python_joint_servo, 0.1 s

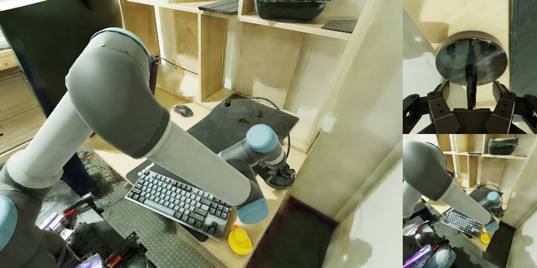R joints -224 -43 93 -173 -76 160, 691 -403 62, 54 -20 -82, 34 94 0, 64. Camera 106 -467 668, 61 45 -65, 60 -80 0
arm.servo_j([-3.912, -0.756, 1.628, -3.015, -1.331, 2.789])
arm.gripper.move(0.064)

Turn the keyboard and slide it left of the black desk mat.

arm.servo_j([-3.917, -0.788, 1.655, -3.007, -1.329, 2.785])
arm.gripper.move(0.069)
